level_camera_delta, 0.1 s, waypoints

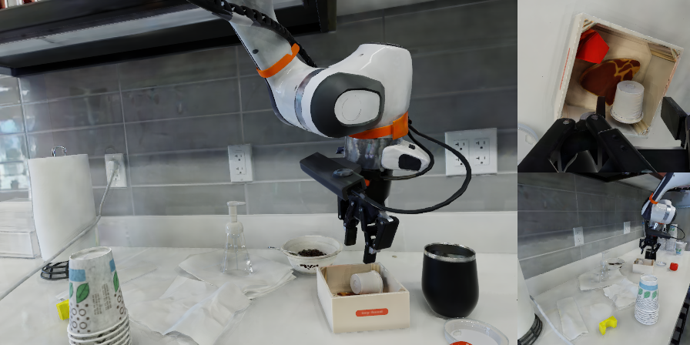R 169 212 559, -7 97 23, -29 -24 93, 52. Camera 334, -1 10 99, 100 7 0

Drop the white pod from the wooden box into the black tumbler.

R513504507502499500501
